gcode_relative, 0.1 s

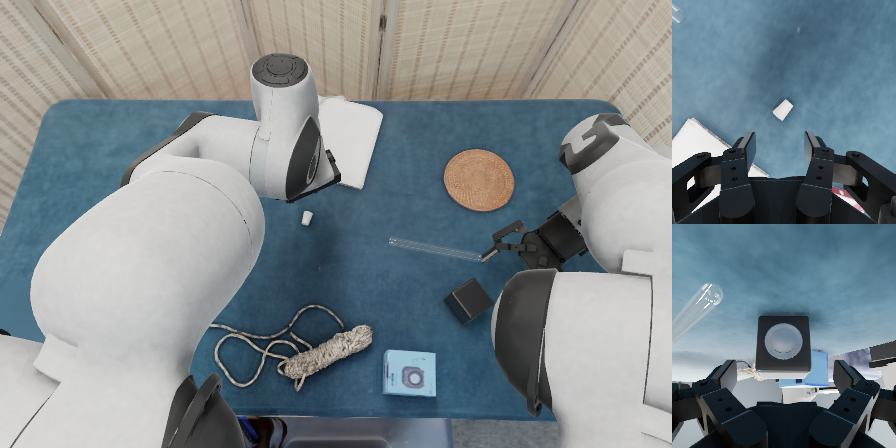R 451 -297 75, -47 67 -57, -82 -57 1, 85. L 600 84 118, -1 0 -100, -48 88 0, 44. Camera 230 -7 857, 38 3 -92, 5 -100 -1

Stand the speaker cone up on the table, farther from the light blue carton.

T1 G91 G1 X-5.9 Y8.7 Z-6.4 A0.0 B0.0 C0.0 S84.9
T2 G91 G1 X-0.3 Y-0.9 Z-0.1 A-0.2 B0.0 C-10.7 S44.5
